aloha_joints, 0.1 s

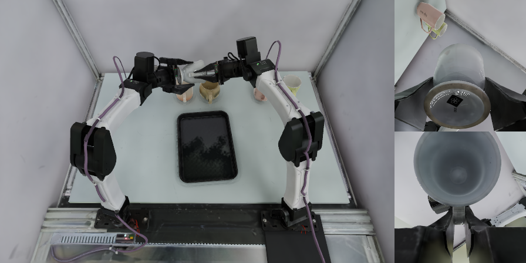R joints 21 117 114 -31 -49 98, 433 24 330, 23 90 -36, -64 -14 -76, 13. L joints -16 103 87 -10 30 -103, 467 57 298, 61 -70 -38, 57 5 82, 75. Camera -178 4 947, 52 3 -86, 2 -100 -2
[-0.274, 1.801, 1.510, -0.177, 0.528, -1.803, 0.87, 0.370, 2.048, 1.992, -0.548, -0.862, 1.719, 0.15]

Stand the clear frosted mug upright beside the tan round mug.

[-0.275, 1.804, 1.511, -0.182, 0.534, -1.796, 0.41, 0.370, 2.050, 1.996, -0.551, -0.863, 1.718, 0.00]
